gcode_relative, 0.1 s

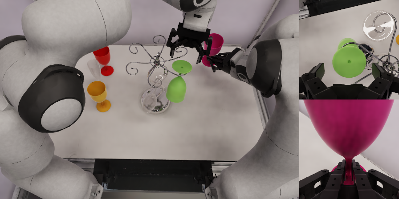R 615 -281 146, 73 56 -39, 66 -72 21, 9. L 398 -102 386, -18 9 -98, 24 97 5, 85. Camera -98 9 947, 50 2 -87, 3 -100 -1

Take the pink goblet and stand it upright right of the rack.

T1 G91 G1 X0.5 Y-0.4 Z-16.9 A1.1 B1.3 C-1.0 S0.0
T2 G91 G1 X0.0 Y0.0 Z0.0 A0.0 B0.0 C0.0 S85.0
